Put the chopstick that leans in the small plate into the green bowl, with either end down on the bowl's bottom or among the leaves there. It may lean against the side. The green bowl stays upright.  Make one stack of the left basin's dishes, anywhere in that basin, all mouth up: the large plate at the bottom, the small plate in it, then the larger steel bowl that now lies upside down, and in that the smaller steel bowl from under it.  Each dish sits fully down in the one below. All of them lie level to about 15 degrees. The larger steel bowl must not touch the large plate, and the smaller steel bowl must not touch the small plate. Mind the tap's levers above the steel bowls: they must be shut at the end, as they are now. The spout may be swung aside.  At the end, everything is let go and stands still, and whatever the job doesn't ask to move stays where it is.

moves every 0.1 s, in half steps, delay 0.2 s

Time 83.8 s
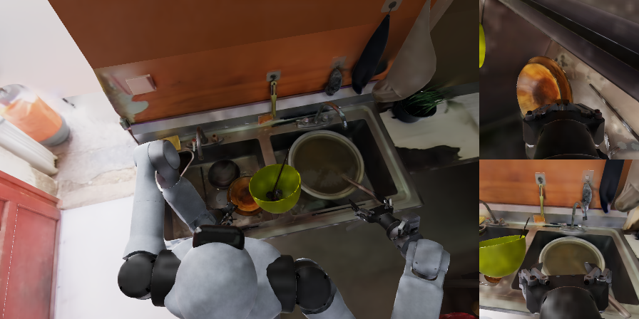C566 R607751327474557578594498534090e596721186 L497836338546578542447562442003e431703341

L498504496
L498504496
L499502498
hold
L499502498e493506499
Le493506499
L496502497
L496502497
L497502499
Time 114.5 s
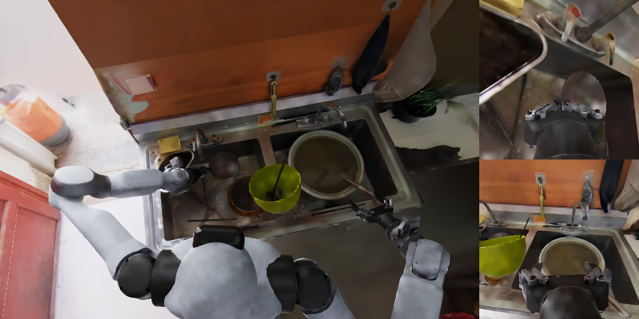C566 R607751327474557578594498534090e596721186 L464818378538577551579444526005e373701312

hold
hold
L523500487500506500496e511498512
L577506453501520502496e539490542
L630510408502538504496e576480575
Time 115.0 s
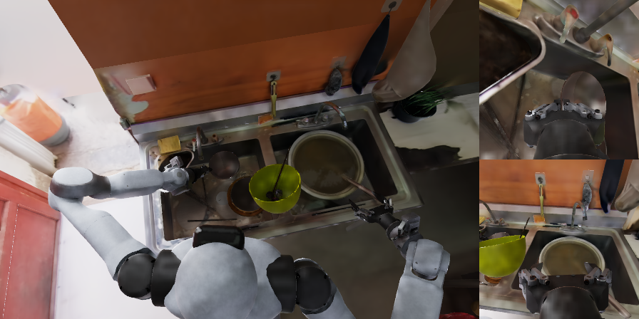C566 R607751327474557578594498534090e596721186 L465817378538577551579444526005e374701313

L643512378503546505496e598472586
L608514381501542506496e597470572
L560512414500528504496e568476545
L517506465500512504496e529488519
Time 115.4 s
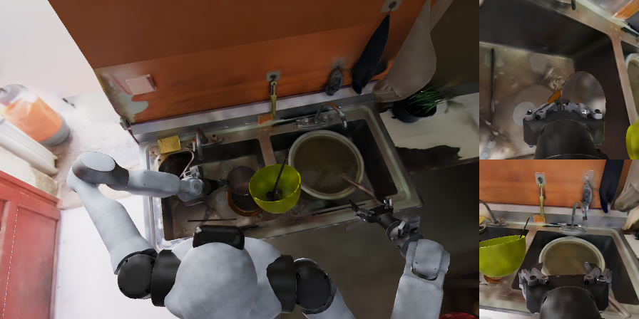C566 R607751327474557578594498534090e596721186 L491820356549578539584446502005e388697325

L501502493
hold
L502496504
L502496504
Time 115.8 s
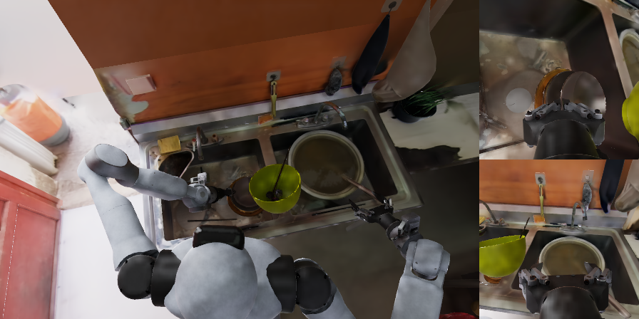C566 R607751327474557578594498534090e596721186 L493821352549579536585448498005e394695329

hold
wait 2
L501510502
L503520501499498498496
L503524501e493534495
